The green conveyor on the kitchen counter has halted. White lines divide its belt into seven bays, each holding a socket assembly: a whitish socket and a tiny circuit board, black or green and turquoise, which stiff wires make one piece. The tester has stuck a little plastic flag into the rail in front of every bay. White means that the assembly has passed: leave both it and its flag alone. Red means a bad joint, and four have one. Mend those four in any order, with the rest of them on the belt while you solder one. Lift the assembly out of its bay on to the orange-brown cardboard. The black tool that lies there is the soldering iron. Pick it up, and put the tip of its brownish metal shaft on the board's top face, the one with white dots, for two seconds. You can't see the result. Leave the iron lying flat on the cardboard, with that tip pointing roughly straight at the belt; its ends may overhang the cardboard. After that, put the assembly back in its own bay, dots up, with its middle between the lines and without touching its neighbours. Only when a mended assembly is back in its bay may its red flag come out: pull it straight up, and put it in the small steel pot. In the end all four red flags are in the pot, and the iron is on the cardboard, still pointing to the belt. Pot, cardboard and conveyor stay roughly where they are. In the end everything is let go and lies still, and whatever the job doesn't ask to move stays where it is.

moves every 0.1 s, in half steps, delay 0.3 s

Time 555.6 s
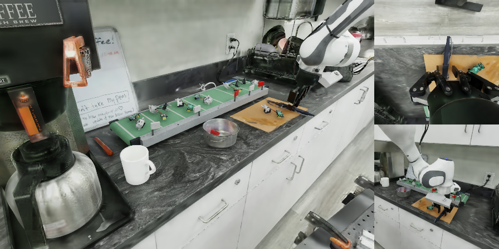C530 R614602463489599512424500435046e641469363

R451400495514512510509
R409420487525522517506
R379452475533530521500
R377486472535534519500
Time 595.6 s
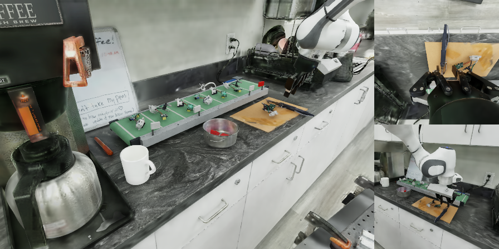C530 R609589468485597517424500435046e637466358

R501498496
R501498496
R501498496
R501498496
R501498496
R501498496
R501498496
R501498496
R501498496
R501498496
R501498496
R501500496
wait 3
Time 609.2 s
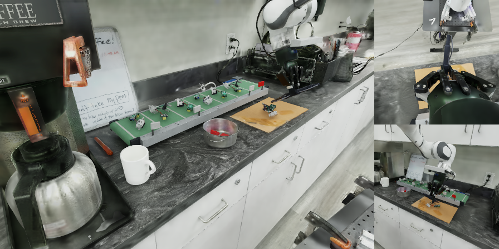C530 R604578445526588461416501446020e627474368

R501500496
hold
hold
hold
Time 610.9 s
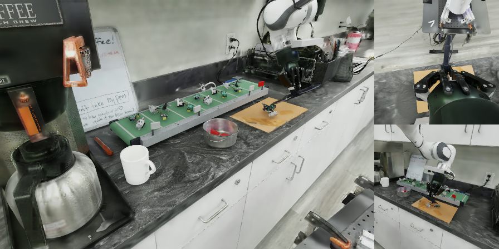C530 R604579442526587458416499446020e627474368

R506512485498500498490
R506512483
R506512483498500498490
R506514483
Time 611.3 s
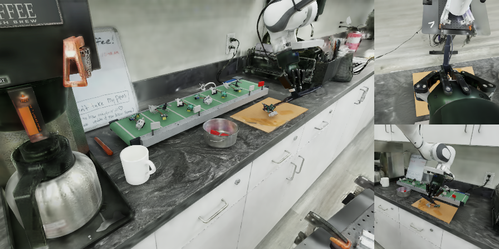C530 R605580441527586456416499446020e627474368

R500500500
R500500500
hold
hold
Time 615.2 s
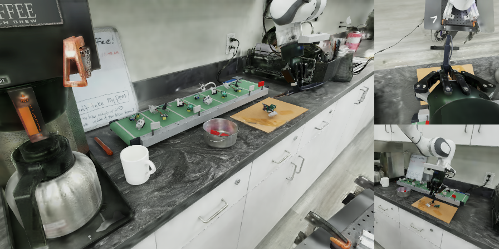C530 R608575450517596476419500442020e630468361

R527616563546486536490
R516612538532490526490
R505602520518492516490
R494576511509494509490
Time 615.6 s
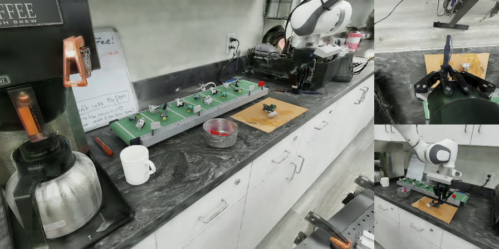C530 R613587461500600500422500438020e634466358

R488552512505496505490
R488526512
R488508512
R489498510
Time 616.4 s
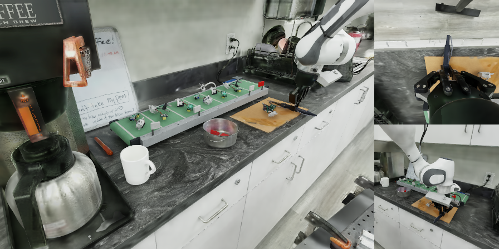C530 R615603462494599508423501436020e636469364

R495498507
R499500508
R501500506
R503502504
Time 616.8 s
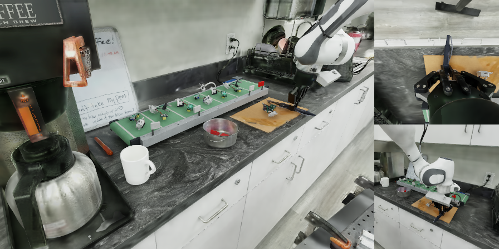C530 R614603463493599509424500435020e636470364

hold
hold
hold
hold
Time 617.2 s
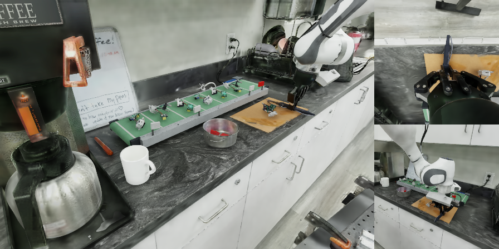C530 R614603464493599509424500436020e636470364

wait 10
R502498498498500500526
R502496498500500500526
R500496500500500500526
R500498498500500500517
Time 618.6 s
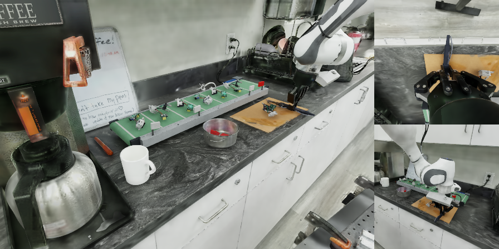C530 R614603463493599508424500435020e636470365

R499498496500500500508
R499498496
R499470496
R499440496
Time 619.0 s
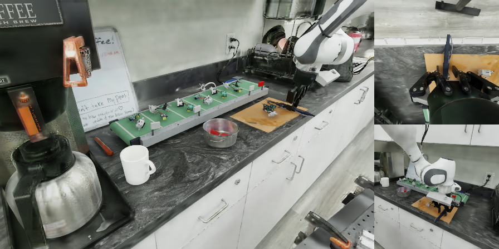C530 R614603464493599508424500436046e636470364

R475412481505518505513
R453396466510538511513
R427422446514558514510
R412454426516572514500
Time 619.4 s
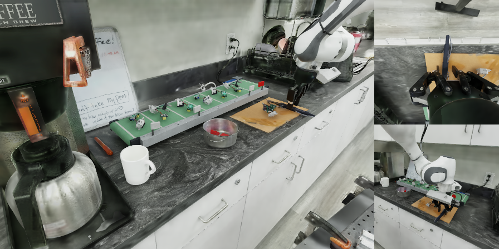C530 R613598464492599509423499436049e635468361

R405486419520576513500
R405506417522576513500
R425512430520560509500
R443512444517546506500
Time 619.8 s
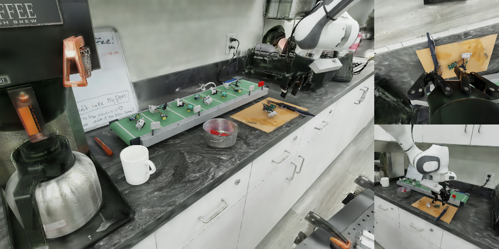C530 R601587458489598518408496462060e633463351

R473504468513528504500
R494500485510518503500
R504496497508510501500
R506496501506506501500
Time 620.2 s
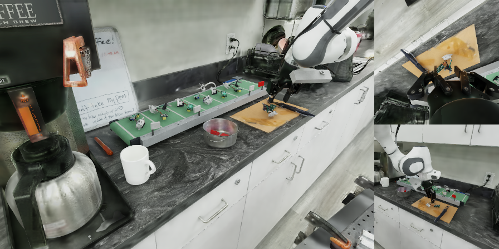C530 R589590448491596527401495486060e630461345

R502498500506504501500
R500498498504504501500
R499500496
R499500496
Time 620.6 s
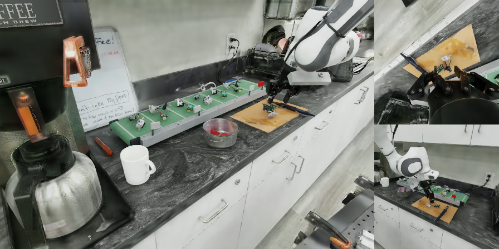C530 R589589448492595528401495489060e630461344

hold
hold
hold
hold
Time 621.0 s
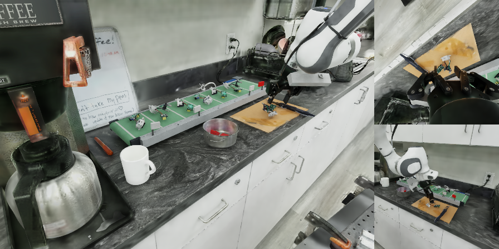C530 R589589448492595530401494490060e630460344

hold
R496518501500502500500
R492534503500506500500
R488558504500510500500
R487576506500512500500
R487578508498510500500
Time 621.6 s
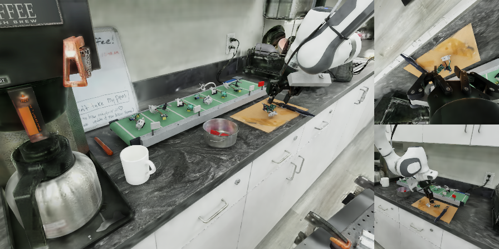C530 R590590448492595531401495491060e630461345

R489572510498506500500
R492550513
R492530517
R493516519
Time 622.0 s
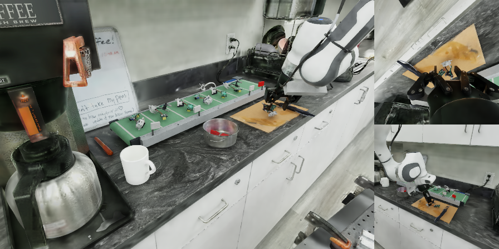C530 R589598446494595531400495496060e628463349

R493508519
R494508517
R497508510
R501508504498500500460
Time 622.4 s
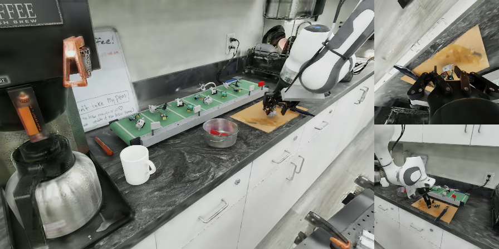C530 R588601447494595531400495497060e627464353

R500504500498500500460
R502500498500500500460
R502498498500500500460
R502496498500500500464
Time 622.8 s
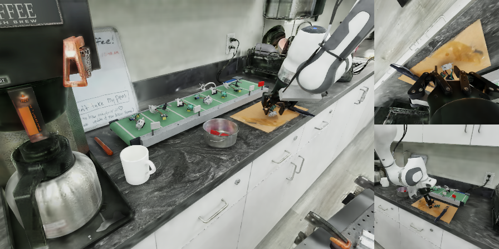C530 R587602449494595531400495497046e626465354

R502496498500500500464
R502496498500500500464
R502496498
R502496498
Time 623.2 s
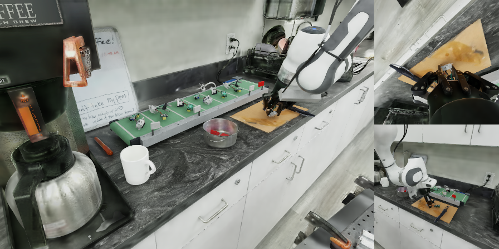C530 R587602449494595531400495497037e626465354

R502496498
R502496498
R502496498
R502496498
R502496498
R502498498
R501498496
R501500496
R501500496
R501500496
R501500496
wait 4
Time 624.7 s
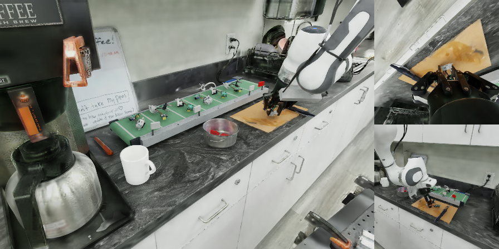C530 R588602449494595531400495497037e626465354

hold
R500474500
R500448500
R501400504500492500490
R501362506500486498490
R498350541500472498490
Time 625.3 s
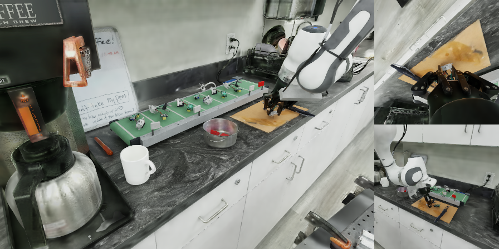C530 R588600449494595531400494497037e627464351

R495354576501460496490
R490402625501448496490
R485452660501442496490
R481494687499436496490
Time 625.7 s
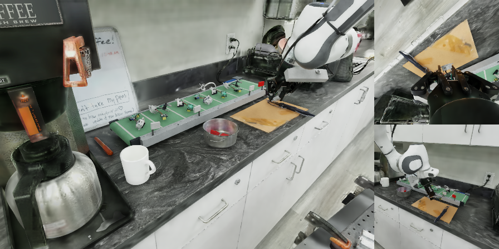C530 R587580452491595530401495486037e630460344

R475522704497434496490
R471534714498434498490
R467534719500436498490
R469542717500442500490
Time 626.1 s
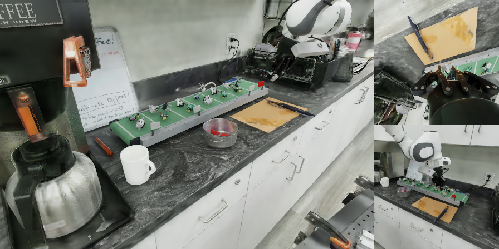C530 R587570474485595527412499453037e631465353

R468550713500450502490
R476580671500464502490
R483608632500476502490
R488614587500486500490
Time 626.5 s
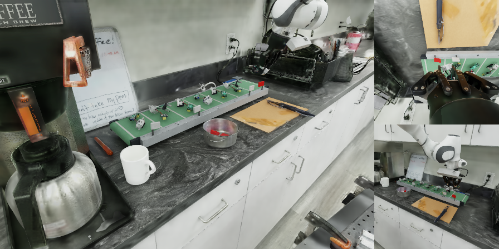C530 R584571497479595522427500431037e630477372

R492606556500494498490
R495578537
R498556531
R500536526505498495490
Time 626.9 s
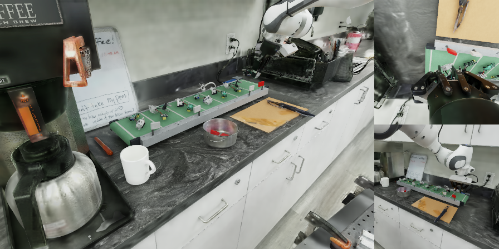C530 R582585510475595518434497425037e630491386

R502528526505500495490
R501524524505500495490
R503526524505500495490
R503528522505500495490
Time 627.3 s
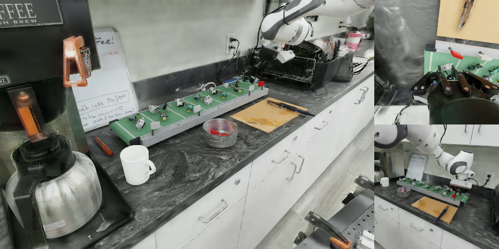C530 R582588510475595518435497424037e630495388

R503528522505500495490
R503526520505500495490
R502520516
R502510512
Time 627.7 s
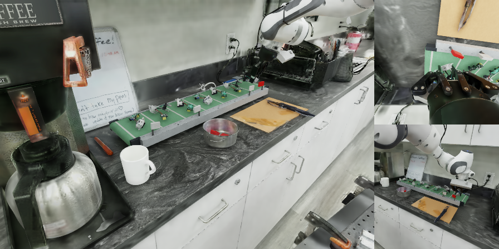C530 R582589511475595518435498424037e629496388

R503500506
R504494501
R504494499
R503496495
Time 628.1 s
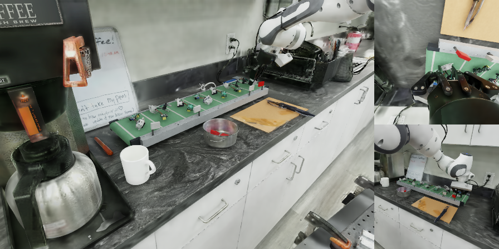C530 R582592513476595520436500424037e629498390

R503498493
R501498494
R501498494
R501498494
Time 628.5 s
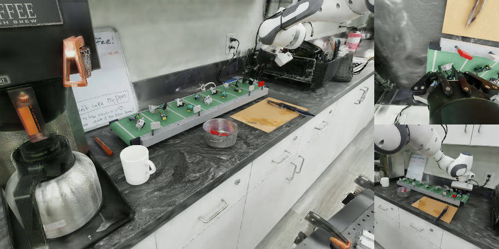C530 R582591514476595521435500424037e629498390

R501498494
R501498494
R501498494
R501498494
R503498493
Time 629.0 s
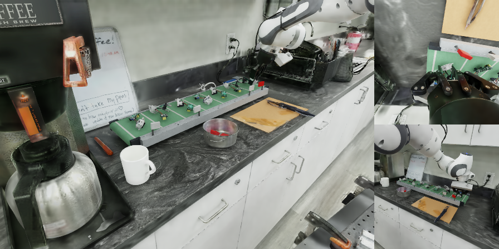C530 R582591514476595521435500424037e629498390

R503498493
R503500493
R501500494
R501500496
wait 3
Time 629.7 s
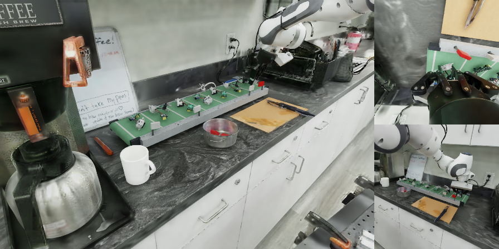C530 R582591513477595520435500424037e629498389

hold
R500500500498500500523
R500500500498500500523
R500498502500500500523
R498498502500500500516
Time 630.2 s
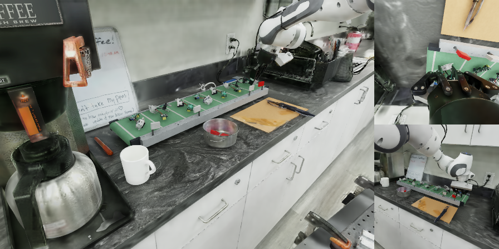C530 R582591513477595520435500424037e629497389

R498500502500500502507
R498500502
R498472502
R498444502
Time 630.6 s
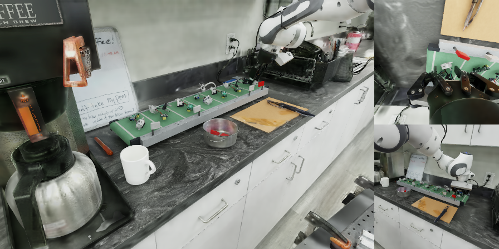C530 R582590513477595520435500424060e629497389

R506418483496520499494
R513404464493542495494
R523428436491560491495
R529460411486570488500
R529490405488560490500
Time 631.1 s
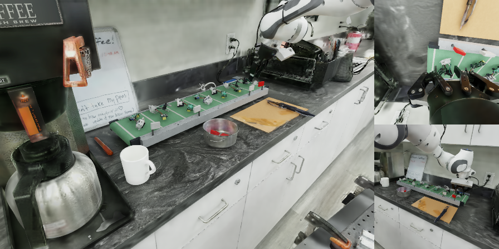C530 R583580512480596521426499433053e628492385

R529506411489548492500
R523508436495530495500
R517506461500516498500
R507504481502508498500
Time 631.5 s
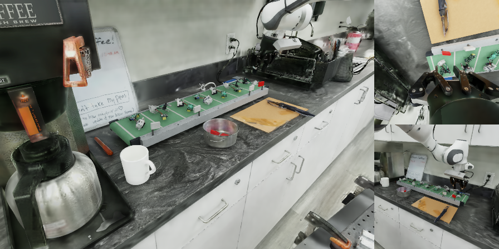C530 R586576502489598519410499455053e625484379

R501504494
R496504499
R494504501
R494504501
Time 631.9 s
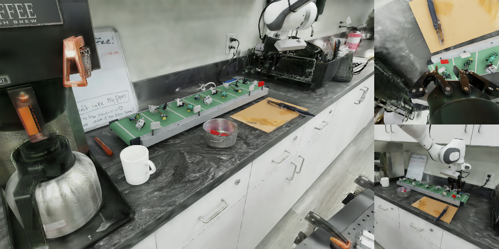C530 R589576497492598517407499462053e625480375

R496502501
hold
hold
hold
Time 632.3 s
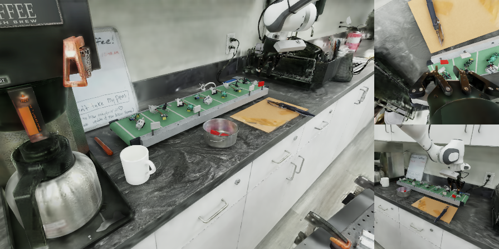C530 R588577497492598519407500462053e625480375

hold
hold
hold
hold
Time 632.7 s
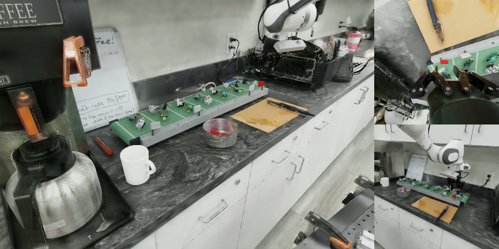C530 R588577497492598519407500462053e625479374

R498528502500492502500
R496554503500484502500
R497570505500484502500
R495578507500486502500
R496558511500490502500
R494536511500492502500
